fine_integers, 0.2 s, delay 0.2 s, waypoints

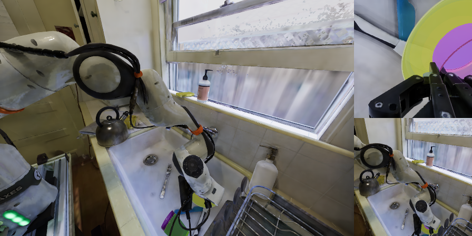R 575 -316 -123, 38 -4 -93, 57 80 20, 4. Camera 239 -460 499, 58 67 -46, 76 -65 1
57536,-31595,-12265,8845,26159,1228,417

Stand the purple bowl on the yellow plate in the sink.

56693,-32335,-12031,8632,26267,504,0
